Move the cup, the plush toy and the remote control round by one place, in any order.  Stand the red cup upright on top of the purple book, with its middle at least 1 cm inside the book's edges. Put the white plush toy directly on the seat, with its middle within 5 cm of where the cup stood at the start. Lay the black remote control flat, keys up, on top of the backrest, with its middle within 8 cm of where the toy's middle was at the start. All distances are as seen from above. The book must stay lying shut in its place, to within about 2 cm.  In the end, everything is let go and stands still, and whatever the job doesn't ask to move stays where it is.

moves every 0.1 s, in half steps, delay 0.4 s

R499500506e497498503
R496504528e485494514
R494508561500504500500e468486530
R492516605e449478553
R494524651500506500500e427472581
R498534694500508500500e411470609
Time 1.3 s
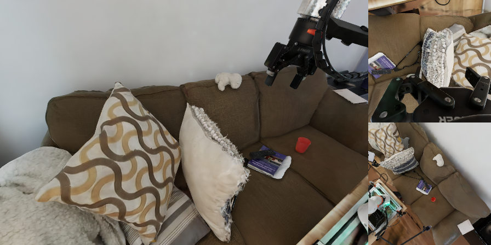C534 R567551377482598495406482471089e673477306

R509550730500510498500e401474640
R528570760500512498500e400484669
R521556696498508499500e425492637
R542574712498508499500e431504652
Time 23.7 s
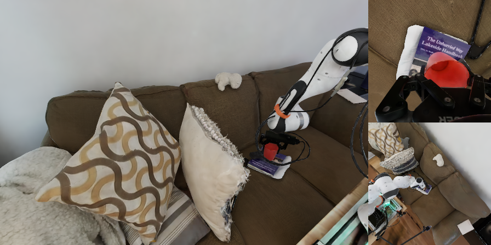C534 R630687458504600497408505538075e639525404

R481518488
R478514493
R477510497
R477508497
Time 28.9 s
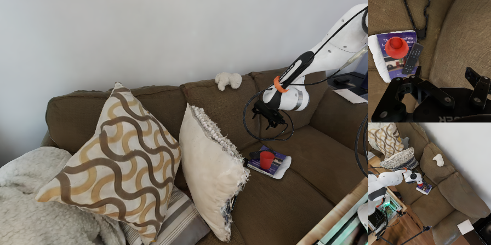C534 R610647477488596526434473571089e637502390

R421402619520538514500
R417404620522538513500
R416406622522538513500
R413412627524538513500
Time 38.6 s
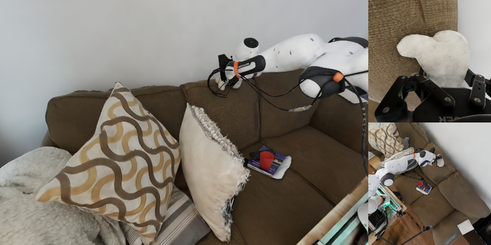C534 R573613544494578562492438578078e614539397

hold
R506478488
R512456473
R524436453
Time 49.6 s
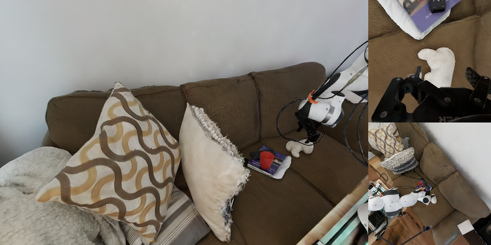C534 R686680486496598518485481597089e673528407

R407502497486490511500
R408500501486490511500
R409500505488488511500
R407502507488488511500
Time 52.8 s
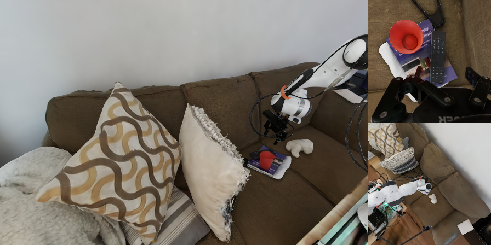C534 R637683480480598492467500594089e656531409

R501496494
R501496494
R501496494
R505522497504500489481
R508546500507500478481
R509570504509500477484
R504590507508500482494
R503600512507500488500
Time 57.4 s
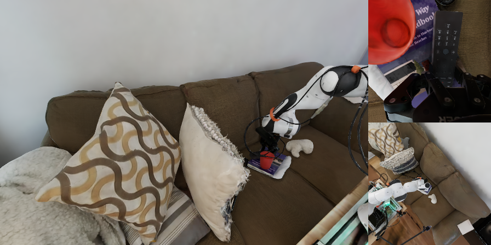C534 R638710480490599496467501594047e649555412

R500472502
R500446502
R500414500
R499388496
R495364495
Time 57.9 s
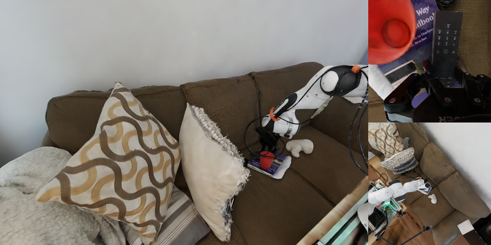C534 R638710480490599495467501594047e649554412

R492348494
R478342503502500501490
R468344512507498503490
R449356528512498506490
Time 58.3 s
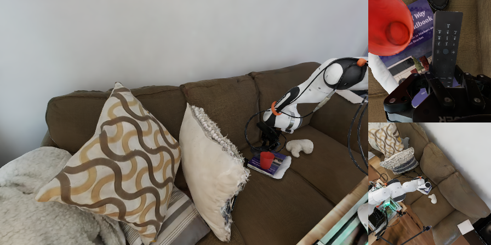C534 R637700482490599496467500594047e649546411

R437368539514496507490
R427380550516496508490
R421388558519496510490
R417390565519496512490
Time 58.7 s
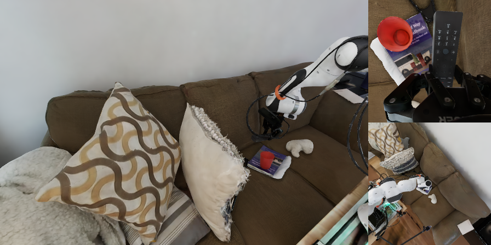C534 R634677487489599499466497594047e648529408

R416392569521496511490
R415390577521496511490
R415390586523496511490
R414390588523494511490
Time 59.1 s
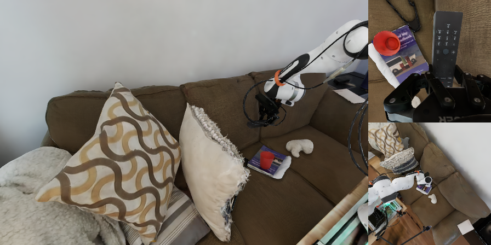C534 R624659495485599507464488593047e646519403

R414392590523494511490
R414392590522494513490
R417394591522496513490
R418396589521496511490
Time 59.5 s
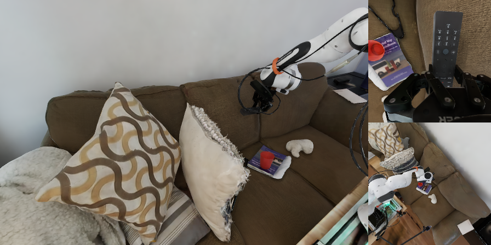C534 R611642505481597516462477590047e644514400

R422400588521496511490
R425410583519496510490
R431420582517496510490
R437438583516496508490
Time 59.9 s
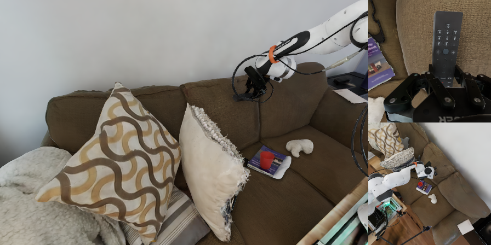C534 R599625516475593526461465585047e641512398

R441454588516498508490
R442482596516498508490
R442502602516498507490
R458516586512498506490
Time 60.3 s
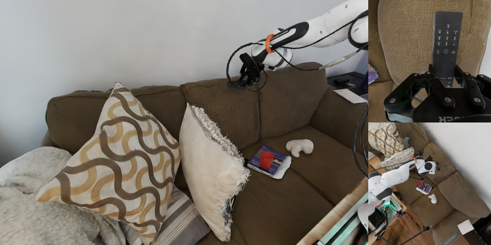C534 R588610525471589534460457581047e639512398

R464528584512500506490
R474534580512500506490
R477532577514500505490
R484526563511500504490
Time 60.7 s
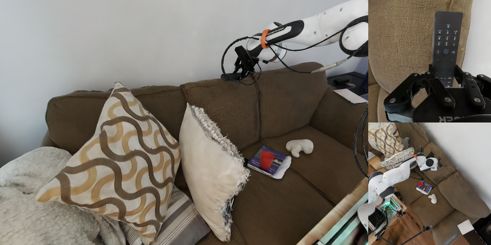C534 R580604533467586538460451578047e637518401

R486526555509502502490
R491526547507502503490
R494524543507502503490
R497524542507502503490
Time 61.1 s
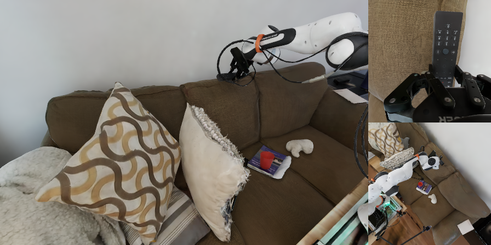C534 R576607540465585540460448576047e634529404

R500522537507502503490
R502522534506502501490
R501524533506502501490
R503524530506504501490
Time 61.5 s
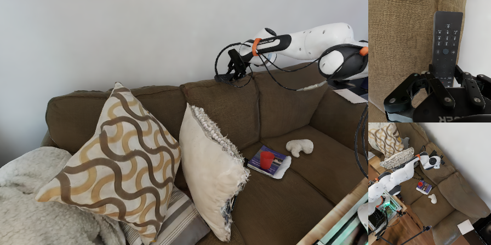C534 R573610544465584541460447575047e633538406

R505520530506504501490
R508516527506504501490
R512512524506504501490
R513508522506504501490
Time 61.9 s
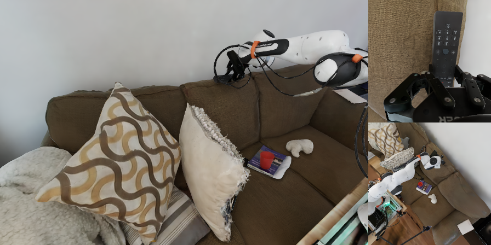C534 R572612545464584541460447575047e633544407

R513508520506504501490
R513506520506504501490
R513504520506504501490
R511498520506502501490
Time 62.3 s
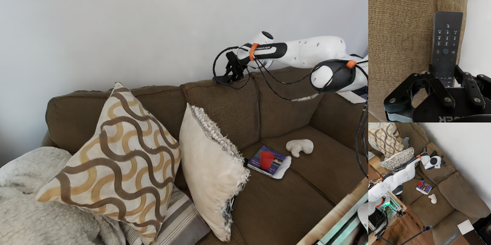C534 R571613546464584541460447574047e632549408

R508490517505502503490
R503488512
R499492504
R496494499
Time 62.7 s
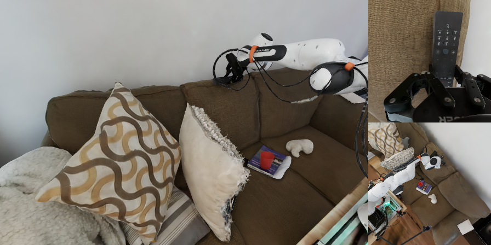C534 R572615547465584542460447575047e632551408

R495498497
R495500497
hold
hold
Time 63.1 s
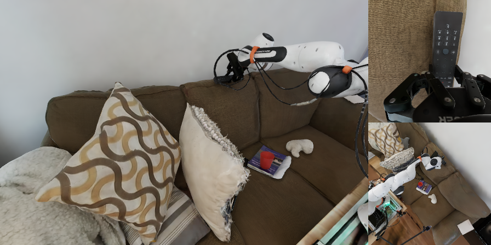C534 R574614549465583544462445574047e633554408

R501504498
R501502498
hold
hold
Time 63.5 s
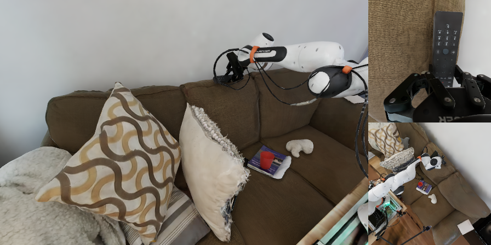C534 R573614549464582544462444574047e633554408

hold
R500500498500498498525
R500500498500498498525
R500500498500498498525e500492500
R500502498500500498517e500492500
R501504498500500500508e500492500
R501506498
R501506498
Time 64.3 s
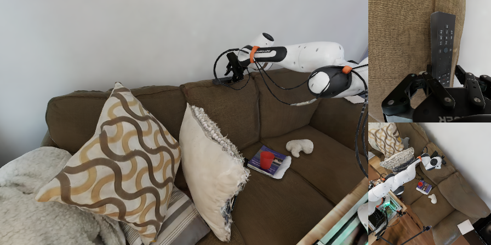C534 R573614549464583544462444574059e633554408

R501506498
hold
hold
R498496499
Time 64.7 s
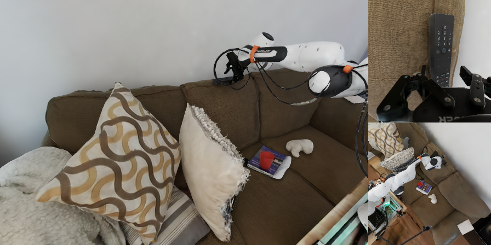C534 R573614549464583543461444574072e633554408

R498494499
R506472490
R514450480
R523428468
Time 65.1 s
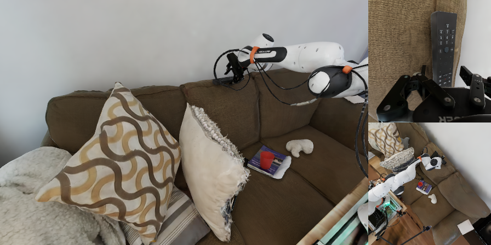C534 R573615549464583544462445574072e633553408

R533412455
R538400444493498497500
R543396437493498497500
R540402433493498497500
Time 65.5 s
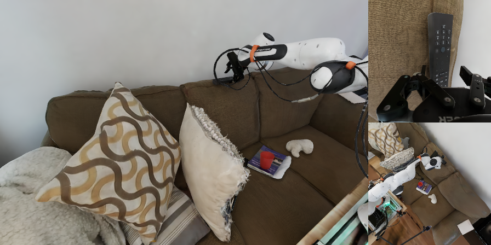C534 R573612549464581546462443573072e633547407

R536410434
R522444446
R511474460
R500496473
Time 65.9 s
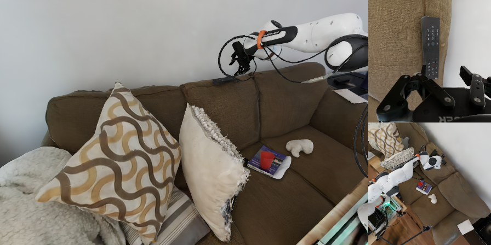C534 R578596545465582546462443573072e636528404

R495506487
R493506496
R492502500
R490498500
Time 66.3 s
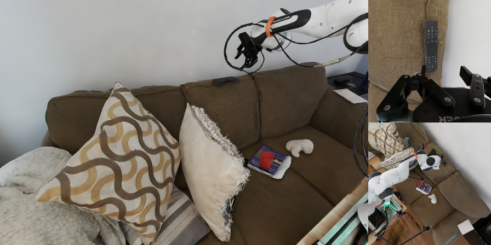C534 R583586539465583544462445574072e639515399

R490496502
R492496502
R497496503
R499498504
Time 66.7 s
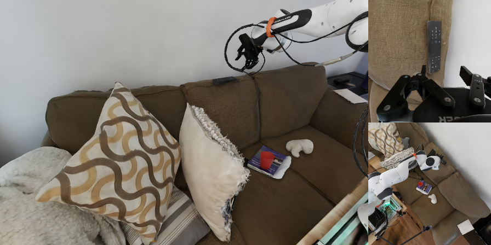C534 R583588537466583543461446574072e639513399

R501498504
R501498504
R499498504
R499498504
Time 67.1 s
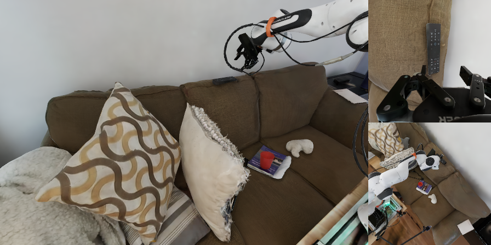C534 R582587537465583543461445574072e639513399

hold
hold
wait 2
R500504500
R500504500
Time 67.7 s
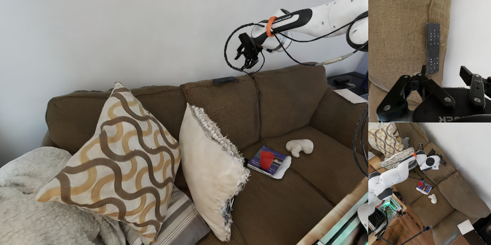C534 R582587537465583543461445574072e639513399

R500504500
R500504500
R500504500
R498504500
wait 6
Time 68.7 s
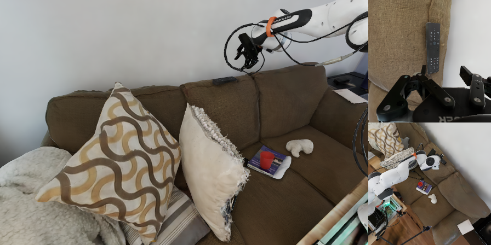C534 R582587538465583543461445574072e639514399

done
